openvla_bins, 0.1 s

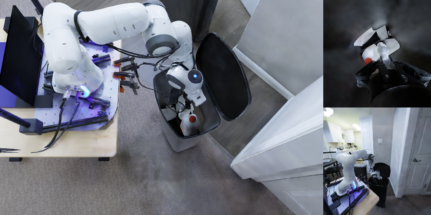R 148 -25 1596, -2 34 94, 15 -93 34, 26. Camera 1206, 0 -30 -96

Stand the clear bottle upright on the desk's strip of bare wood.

127 123 114 128 128 128 1
